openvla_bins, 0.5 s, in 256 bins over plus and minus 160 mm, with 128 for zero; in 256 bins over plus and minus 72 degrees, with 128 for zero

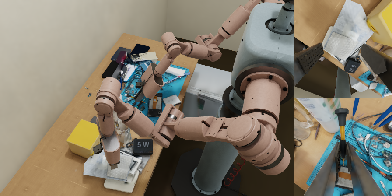R -46 3 1241, -51 62 60, -13 -74 66, 11. L -142 230 971, -5 64 77, -35 -73 58, 82. Camera 1042, 0 -64 -77

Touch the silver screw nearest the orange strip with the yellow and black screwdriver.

143 148 136 131 134 125 16 128 128 128 128 128 128 254
